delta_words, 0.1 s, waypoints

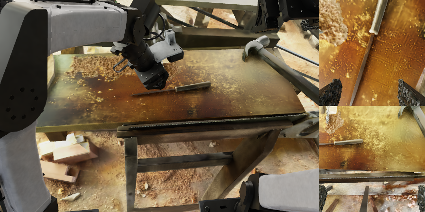R 235 248 362, -4 88 47, 99 0 10, 94. L 7 479 430, 36 91 21, 45 2 -89, 60. Camera 569, 3 82 57, 100 -3 0

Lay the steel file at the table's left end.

L right 35 down 10 away 15 tipaway 2 cw 8 tipright 2 close 5
